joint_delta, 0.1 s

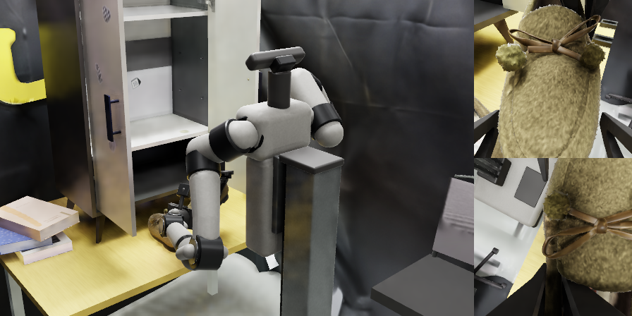R joints -37 49 -57 -117 -19 25 -79, 408 -75 185, -22 19 -96, 89 45 -11, 12. L joints 34 35 -6 -132 1 7 -48, 395 24 151, 41 -86 -30, -90 -43 2, 89. Torso joints 708. Base. Camera -1002 979 968, 73 -59 -34, -63 -78 0

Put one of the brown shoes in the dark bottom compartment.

R500500500500501500499488 L495498495505496493500461 B500500500
